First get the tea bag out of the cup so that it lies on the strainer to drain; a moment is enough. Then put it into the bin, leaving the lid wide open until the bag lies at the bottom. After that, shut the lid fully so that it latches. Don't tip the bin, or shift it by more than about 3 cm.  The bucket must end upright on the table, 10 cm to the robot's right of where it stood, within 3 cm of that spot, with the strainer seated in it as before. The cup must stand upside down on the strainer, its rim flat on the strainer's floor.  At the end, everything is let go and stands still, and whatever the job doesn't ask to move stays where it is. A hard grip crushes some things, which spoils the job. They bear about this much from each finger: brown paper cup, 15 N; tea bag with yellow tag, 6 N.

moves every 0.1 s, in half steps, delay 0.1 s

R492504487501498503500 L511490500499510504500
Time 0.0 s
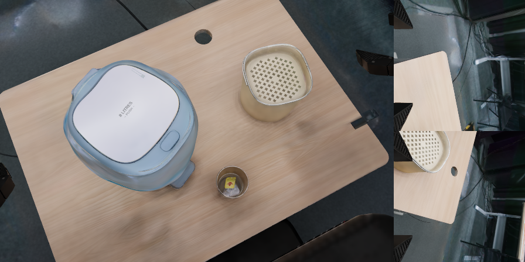C571 R585659357442560555568498574108e621640237 L398665291488560579599497517108e458656188

R483506475502494505500 L523482502496518505500
R468516446503490510500 L545462503493536513500
R458520426505486510500 L566446504490552518500
R446530400504482514500e483478398 L580432503487566525500e378444467
R437534389505480517500e487462392 L590422504486576527500
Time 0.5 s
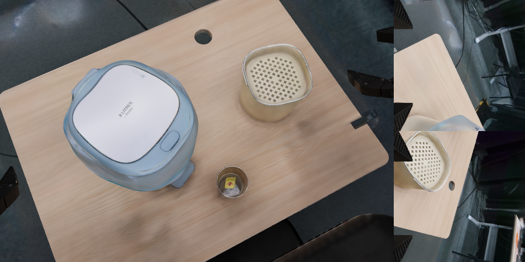C571 R577661345433553552561499580108e617640225 L410656291507565576599507485108e445651183

R467530427501490509500e503466431 L550452503492546516500e423454501
R465530426500488511500 L551450505492544516500
R473516450502490507500e511470464 L544468501494534511500e452464515
R492516476e527470484 L508482503499510508500e481486506
R471516450502490505500 L542468500492534510500
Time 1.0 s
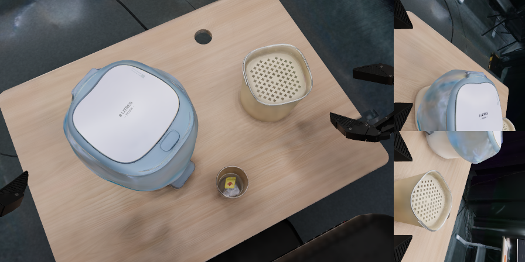C571 R568666328423544546552501585108e617632208 L423644292526572564583518447108e423638184

R471514450502490507500e512470472 L542468500494534511500e455462524
R463528430500488511500e510464465 L550460507493544519500
R445530402506480513500 L592458503486568523500
R435542379502478518500 L606460506488576528500
R435538384504480518500e499474472 L616480507489576526500
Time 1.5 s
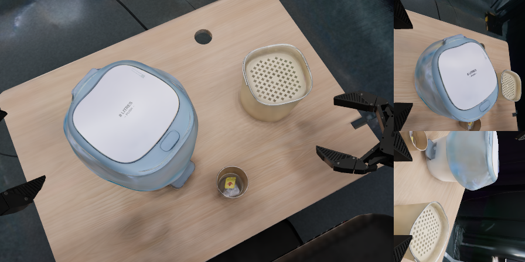C571 R557670310414534537540500592108e618625201 L441635291539582542547521415108e413626195

R436538393505482517500e514476490 L627498507485576524500
R437542391504480514500 L629506507486574527500
R442544418502484511500 L630510506486576527500
R447546445500488511500e505520523 L628510505486576529500
R453548477502494507500e516524540 L610510507489566526500e539410624
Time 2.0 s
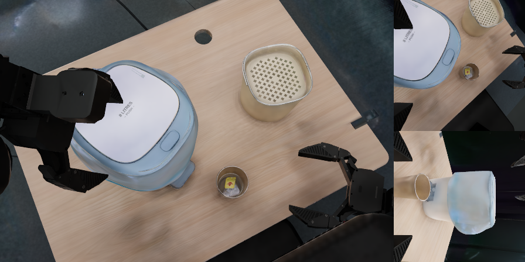C571 R543679287406522525525500597108e616623198 L471634292537592507484514402108e411613222

R457556489 L594508505490558522500
R464548500 L559506506492538516500
R469540508e507526541 L542504502494524511500e532454547
R478530507e523514542 L516502503498510506500e510458520
R484522497 L503502503
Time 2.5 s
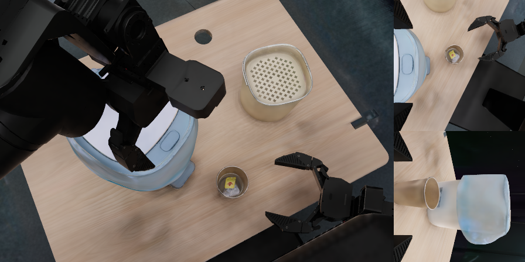C571 R533691285405519523524500597108e617630206 L494636293520597486441501419108e421596246

R492510499 L495502502
R497502501e509500512 Le497488501
Re509498510 Le497488501
hold
hold
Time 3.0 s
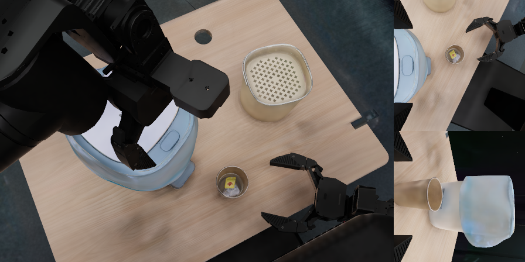C571 R531693285404519522523499597108e619631210 L494636293519597486440500420108e421593246

hold
hold
R494504500 L501502498498500499460
R487508502 L500502500500500500460
R471516503500500500488e509512529 L500504500500500500460e494470498
R460522505500500500488e506516536 L498506499500500500460e492462497
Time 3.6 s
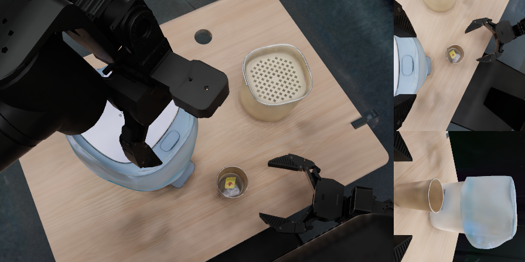C571 R529695285405519523523500597107e619632211 L494637293520597485440500420080e421592246

R453526500500496500482 L491508501501500504460
R449526505500498500487 L496512501499500502460
R454518509500500500490 L500512500500500500460
R461510509501500503495e498516531 L500514500500500500465e494470498
R474506508e511508534 L499516497500500500478e495464496
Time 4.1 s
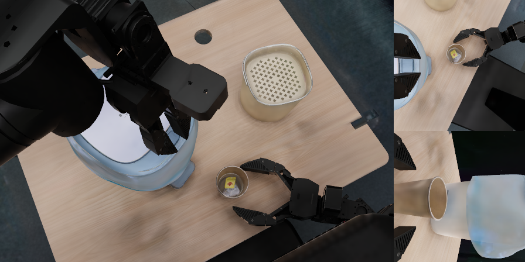C571 R519700286404519522523500597087e616637217 L494639293520597486440500420016e420588246

R482506502 L491514501501500503492
R491502501500500500470 L496520499
R497500503500500500470 L498524499
R497500501500500500477e514496515 L499526497e500490500
R498498499500500500491e516496516 L501524498e501484503
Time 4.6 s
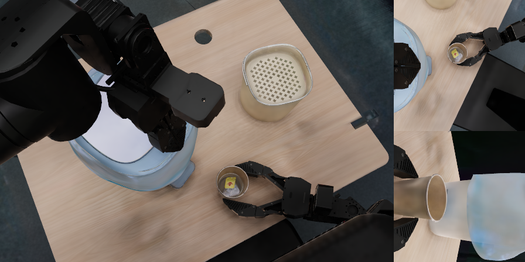C571 R516701287404519522523500597065e617638221 L493643293519597486440501420000e419585245

L496516501
R497498501 L498514499
R499490502 L498514499
R499480502 L498514499
R502456505505500498500 L498504499e503484503
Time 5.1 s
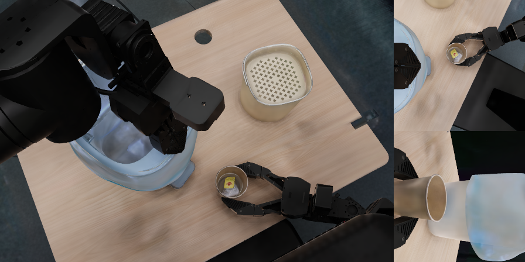C571 R515700286404519522522500597059e620637222 L493645293520597486440501420000e419582245

R506434508510500497500 L501494498e503476503
R507406511518502496500 L498472493
R509392512524502493500 L500452489
R509392512524500493500 L480446478
R510404514523502495500 L461450467
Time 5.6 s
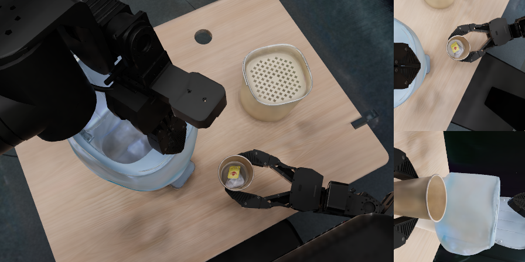C571 R516683289405520525523488597059e627629218 L493640291519597486440500420000e419578245

R507430511518502498500 L434462453
R502454505511500498500 L416474443
R501478503 L404482441
R500490500 L402482442e453492405
L397480451e462492408
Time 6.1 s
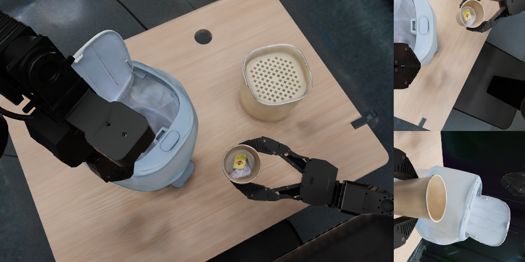C571 R518667292406519529523474594059e632622215 L472631278519597486440500420000e406576225

L391482459
L403484474
L412486484
L438488491
L459492496
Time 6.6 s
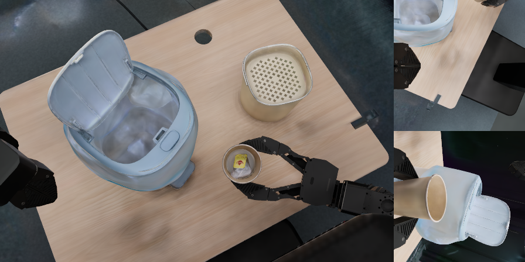C571 R518667292406519529523474594059e632622216 L448627270519597486440500420000e400576207

L482496498e500486494
L494498500e501486498
hold
hold
hold
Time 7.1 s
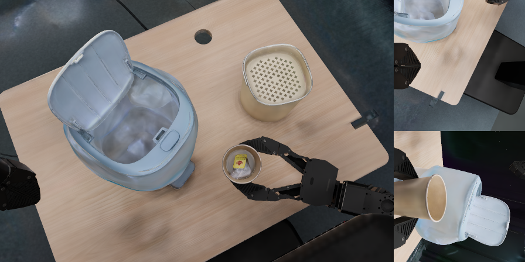C571 R518667291406519529523474594059e632622216 L444627269519597486440500420000e399574205

R506498513503500497500
R510496527509500493500
R522490557520500486500
R531486579528498480500
R542480604536498477500
R545478618542498472500
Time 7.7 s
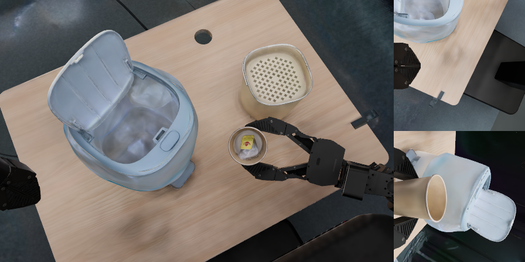C571 R522666301408524531520462590059e634622220 L444627270519597486440500420000e399574205

R549480626542500470500
R549482626545500469500
R551490626547500468500
R551494626547500468500
R551498626548500466500
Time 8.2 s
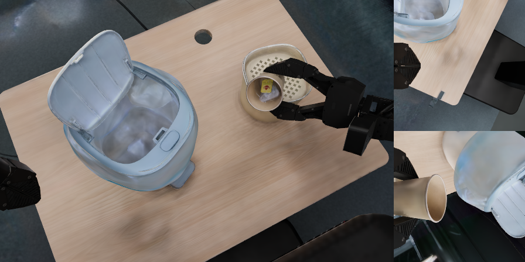C571 R535663334416535542501425566059e638624238 L444627270519597486440500420000e399574205

R551500626551498465500
R540500610550492460500
R531502594551488457500
R513500560553480453500
R501506532550476450500
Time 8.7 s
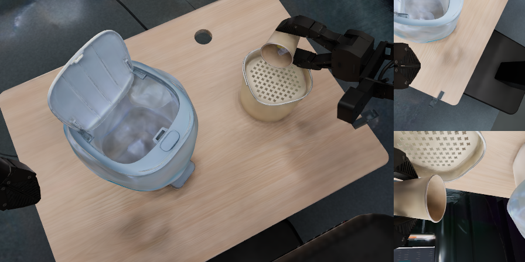C571 R545664360427542554466409524059e639621256 L444627270519597486440500420000e399574205

R486504504549470452500
R479504488548468453500
R479506480546468459500
R482506479545468463500
R486504478545470463500
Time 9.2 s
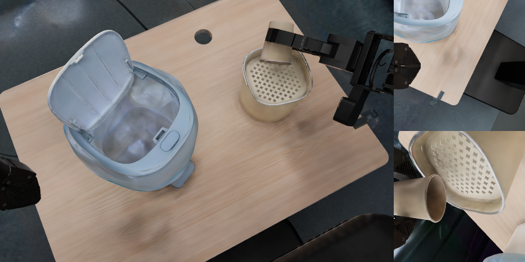C571 R542666360431547555432433472059e642614263 L444627270519597486440500420000e399574205

R487500476544470465500
R490498480539472469500
R495496485535476474500
R498496493526484481500
R499496496515490488500
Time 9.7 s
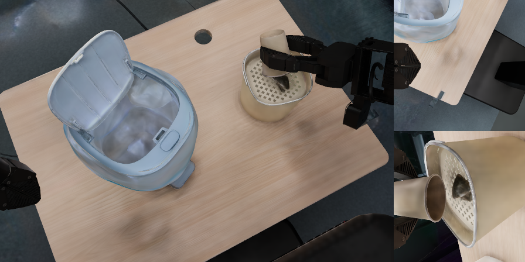C571 R539667354431547554429470436059e644609265 L444627270519597486440500420000e399574205

R499490502508496494500
R497484508
R497474516
R495464521
R491456525
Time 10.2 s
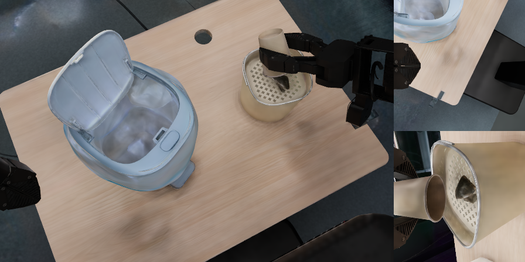C571 R538664354431548554430475433059e645606266 L444627270519597486440500420000e399574205

R492456523
R495464520
R497474516
R499486510
R502492507
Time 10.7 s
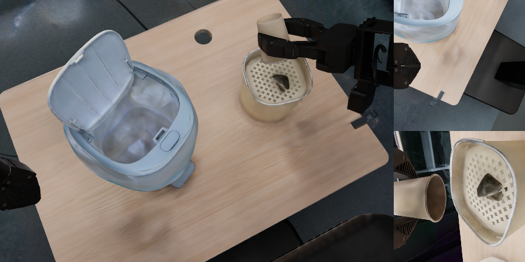C571 R537657358431548554430475433059e645604269 L444627270519597486440500420000e399574205

R502494505
R502496505e502492505
R502496505e501492504
R502498505
R502498505
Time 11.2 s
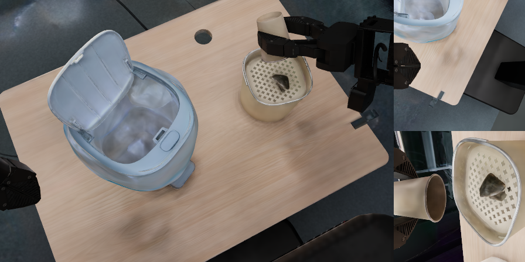C571 R537656358431547554430476433059e645603270 L444627270519597486440500420000e399574205

R501498503
hold
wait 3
R498500493491504507500
R496500486485510514500
R494502475468522529500
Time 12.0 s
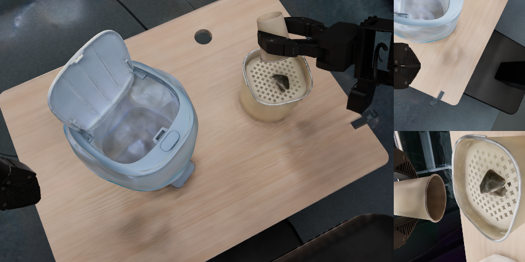C571 R536656357431547555429471435059e645605268 L444627270519597486440500420000e399574205

R487502459456530542500
R484506443443534552500
R479504433434534560500
R477510420426524559500
R474512410422514557500
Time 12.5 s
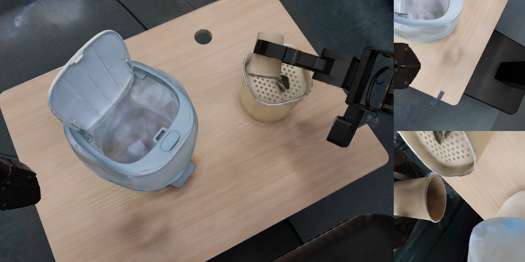C571 R533656345426542552442420482059e643615255 L444627270519597486440500420000e399574205

R475518402420504552500
R474524393416494551500
R472530393413488543500e507488517
R473536391410486534500
R471544390410484526500
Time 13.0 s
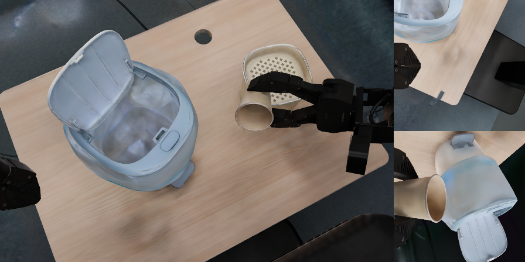C571 R525660318408532520482417552059e642617250 L444627270519597486440500420000e399574205

R470552392410482521500
R475566404418486516500
R477578415428490511500
R480594431439498504500
R479604446449504499500
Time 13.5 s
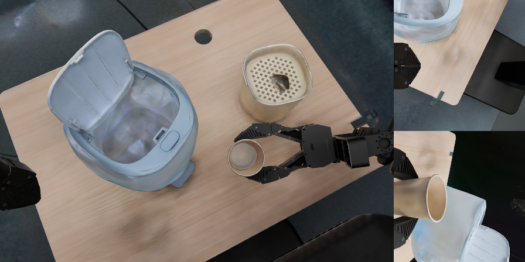C571 R519676294403521489483471594059e638623256 L444627270519597486440500420000e399574205

R483598458463506497500
R486586467471506498500
R490564481481506500500e459542473
R491546488489504500500e465534479
R495526496
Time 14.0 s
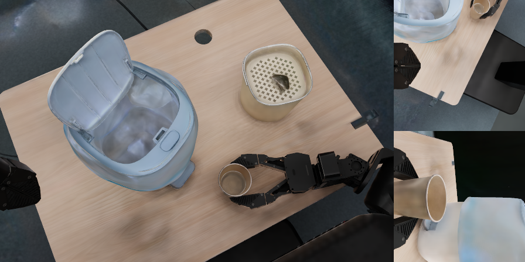C571 R517698285403520488487499599059e628635250 L444627270519597486440500420000e399574205

R496514501
R496504499501500503540
R494498498501498503540
R497500497500498500533
R496498499500500500515
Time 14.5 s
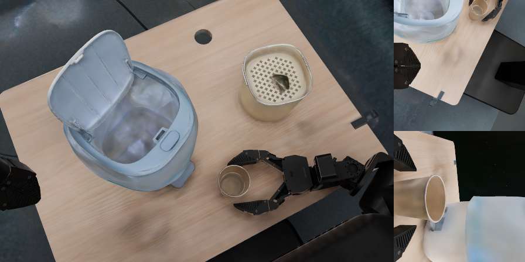C571 R517701286403519488488500599085e625637249 L444627270519597486440500420000e399574205

R497498497500500500505
R499500496
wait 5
R498484499
R498470499500498500500
R499442504500496500500
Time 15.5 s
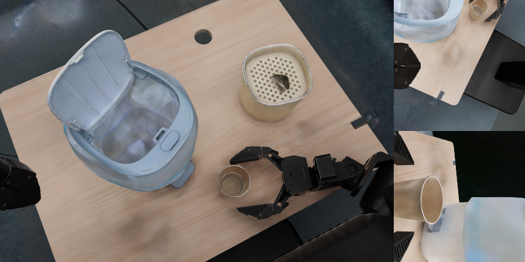C571 R516700285403519488488500599100e626637249 L444627270519597486440500420000e399574205

R500420506500494500500
R508406520505488493500
R515406535508484488500
R526416564516480480500e543414577
R537434581518476472500e529410587
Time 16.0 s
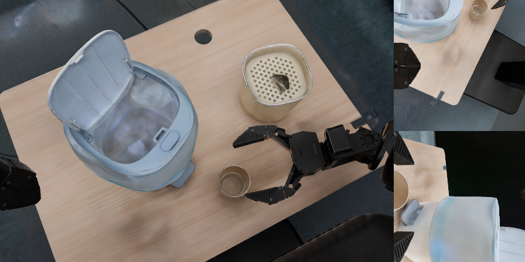C571 R518680290406527479478498597100e639620261 L444627270519597486440500420000e399574205

R546442599522474468500
R549448608525472466500
R549452613525470464500
R550456617526470463500
R549470619529468459500
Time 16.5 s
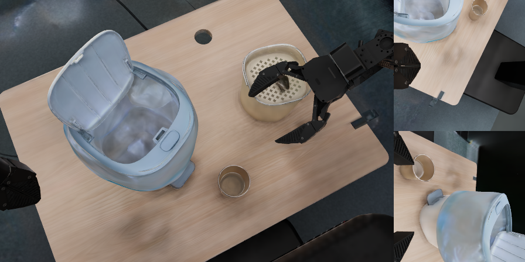C571 R532668314428559464451493587100e640601282 L444627270519597486440500420000e399574205

R547482620532464458500
R530490606528466463500
R520498592527468467500
R514504562519476475495
R504500542512484485495
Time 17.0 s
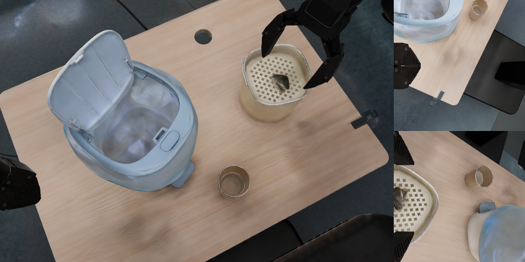C571 R545669338468588465425499566100e626609295 L444627270519597486440500420000e399574205

R502500520505492493500e484490520
R495498507e499486510
R501498503
hold
hold
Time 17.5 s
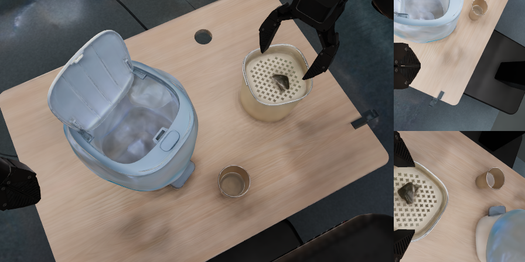C571 R546669341475591466421501561095e622608299 L444627270519597486440500420000e399574205

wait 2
R500500500504490501460
R502502501506482502460
R504506499512464502460
R504508499518448504472e477492522
R504510501523434506485e467490528
